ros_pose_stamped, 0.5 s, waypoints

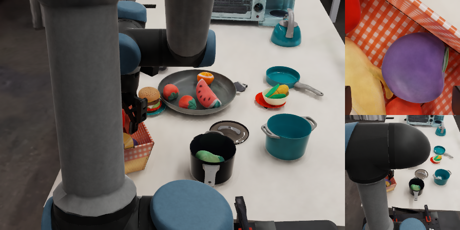R 407 250 115, -8 13 -99, -39 -92 -9, 79. Camera -405 -55 737, 80 17 -57, 20 -98 0
pose: {position: {x: 0.4066, y: 0.2498, z: 0.1151}, orientation: {x: -0.977, y: 0.197, z: 0.052, w: 0.056}}
gripper: {position: 0.0786}

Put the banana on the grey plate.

pose: {position: {x: 0.4363, y: 0.2767, z: 0.1516}, orientation: {x: -0.976, y: -0.089, z: -0.063, w: 0.188}}
gripper: {position: 0.0846}
